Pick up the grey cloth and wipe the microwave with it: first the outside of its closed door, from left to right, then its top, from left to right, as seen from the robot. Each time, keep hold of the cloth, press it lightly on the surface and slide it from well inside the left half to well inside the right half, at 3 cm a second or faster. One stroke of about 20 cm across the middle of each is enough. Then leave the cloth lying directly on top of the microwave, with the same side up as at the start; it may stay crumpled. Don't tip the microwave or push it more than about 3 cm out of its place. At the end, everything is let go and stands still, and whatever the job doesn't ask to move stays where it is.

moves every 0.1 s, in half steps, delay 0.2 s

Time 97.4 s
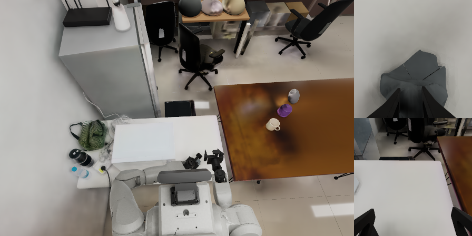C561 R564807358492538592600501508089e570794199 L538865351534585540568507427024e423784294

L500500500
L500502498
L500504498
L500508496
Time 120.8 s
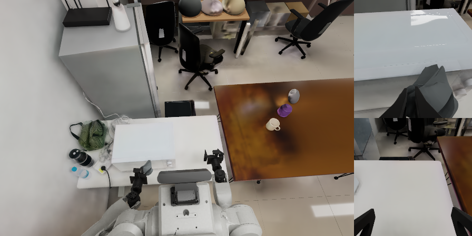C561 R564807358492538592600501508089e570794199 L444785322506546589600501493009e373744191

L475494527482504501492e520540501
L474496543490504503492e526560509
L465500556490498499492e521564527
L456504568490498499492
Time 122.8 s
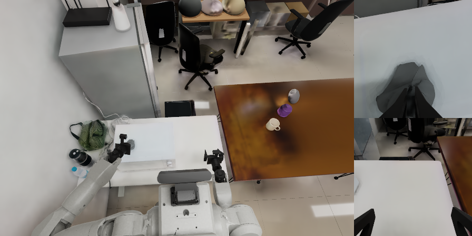C561 R564807358492538592600501508089e570794199 L416792365511571569599501484009e359741232

L489524509e499498510
L490524507e497496510
L490520505
L488518505
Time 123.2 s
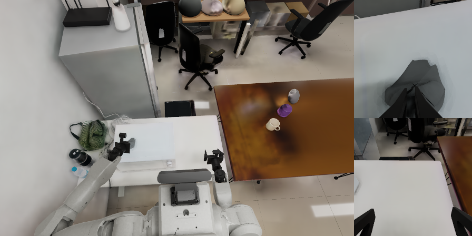C561 R564807358492538592600501508089e570794199 L414796368511571570599500484009e360743234

L488520505
L492522502
L494522502
L494520498
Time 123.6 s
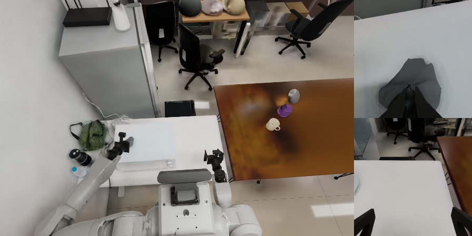C561 R564807358492538592600501508089e570794199 L412797370511571570599501484009e360743235

L496518494
L496516492
L498514492
L498514492
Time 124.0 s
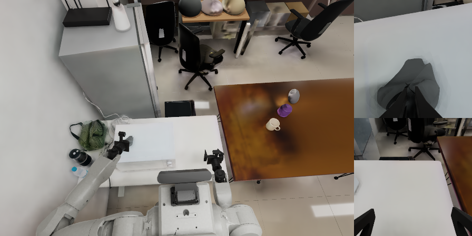C561 R564807358492538592600501508089e570794199 L411797372511570571599501484009e360744236

L498514494
L498512494
L498510494
L498510494
L498510496
L498508496
L500510496
L502512496
L510512497
L518512497496502500492
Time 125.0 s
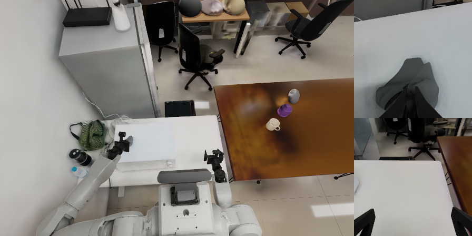C561 R564807358492538592600501508089e570794199 L412797371511570571599501484009e360745236

L530512496
L540512494496506498492
L558510493498508496492e511522515
L568508494496508496492e515526519
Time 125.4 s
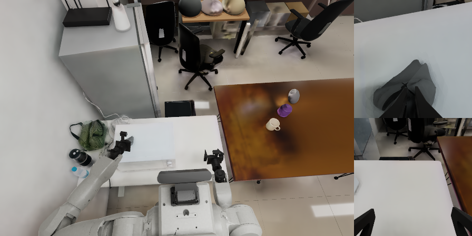C561 R564807358492538592600501508089e570794199 L414797372509570571599503484009e361747237

L584506495496510496492
L592506497496510496492
L574506496496508494492
L572506496496510494492e517524527
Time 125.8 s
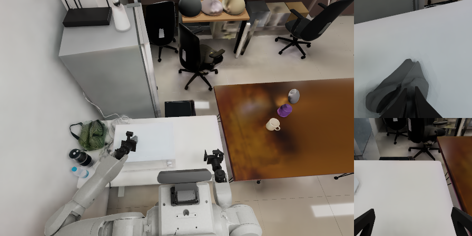C561 R564807358492538592600501508089e570794199 L425798373511570571598504481009e364752240

L576506496496510498492e516520533
L576504496496510496492
L580504494496510494492
L584504495496510496492
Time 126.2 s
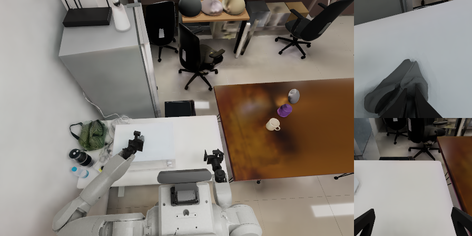C561 R564807358492538592600501508089e570794199 L437798373514570570597504477009e368758245

L578504496496510498492e520520537
L580504496496510496492e516514541
L568502496496510496492
L556504497496508498492
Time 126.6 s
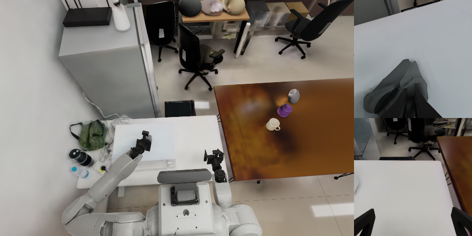C561 R564807358492538592600501508089e570794199 L451798374518570570596503472009e373765251

L544506496496506496492
L538506496496506498492e500494528
L532506498e494486532
L532506496494506498492
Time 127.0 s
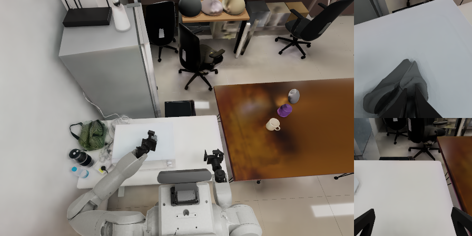C561 R564807358492538592600501508089e570794199 L460798374521570569595502469009e376767256

L520506497
L520506497
L520506495e493486520
L522506495498504498492e489480523
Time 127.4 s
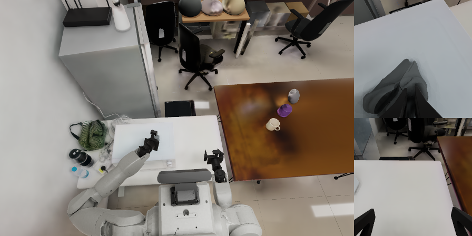C561 R564807358492538592600501508089e570794199 L464798374521570568595503467009e376766260

L520506493496506498492
L514506495
L512506495
L510506495e495490510
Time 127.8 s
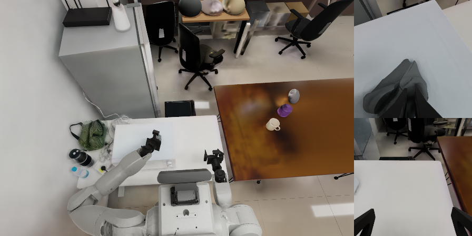C561 R564807358492538592600501508089e570794199 L467798375523570568594502466009e376764263

L508506494e494488508
L506504494
L502506494
L500500500500500500492
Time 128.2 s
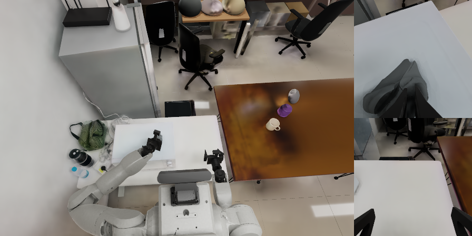C561 R564807358492538592600501508089e570794199 L468798375523570568594502466009e376764265

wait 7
L500500500500500500514
L500498500500500500512
L500496500500500500510
L500496496
L500484494e487478511
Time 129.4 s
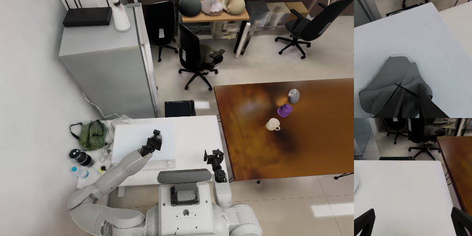C561 R564807358492538592600501508089e570794199 L468798375523570568594502466017e375763265

L502470494e483474515
L496448492504502498500
L492424494510500497500
L489414483514500497531
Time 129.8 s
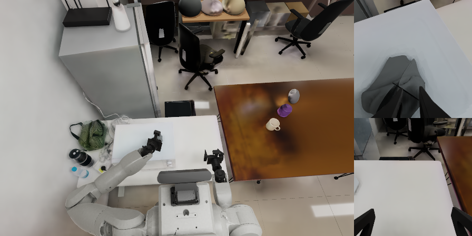C561 R564807358492538592600501508089e570794199 L469796373524571566594501465019e373760266

L487412477518500495531
L486424469518500495540
L484434467516498495529
L491458481510498497517
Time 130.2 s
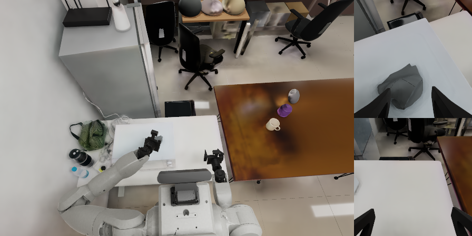C561 R564807358492538592600501508089e570794199 L467782368526565571594501465053e368754263

L496478496506500498500
L500486506
L502486506
L502484506
